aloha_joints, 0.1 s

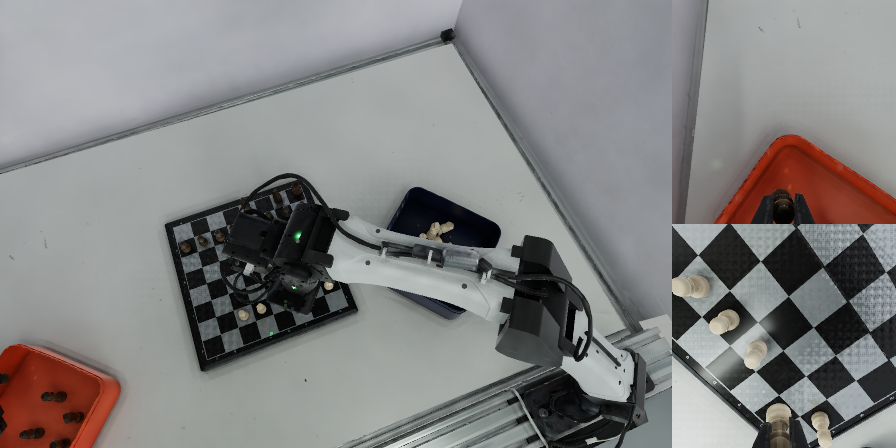R joints 51 137 125 -70 -1 0, 314 -14 84, 8 12 -99, 77 -64 -1, 10. L joints 15 75 35 -7 14 15, 338 452 104, 70 -6 -71, -10 -99 -2, 11. Camera 127 -12 771, 36 -14 -92, -36 -93 0
[0.266, 1.311, 0.608, -0.114, 0.241, 0.264, 0.12, 0.882, 2.386, 2.175, -1.215, -0.011, 0.007, 0.11]

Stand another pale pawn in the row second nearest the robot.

[0.314, 1.380, 0.549, 0.008, 0.332, 0.324, 0.00, 0.888, 2.437, 2.195, -1.200, 0.003, 0.020, 0.00]
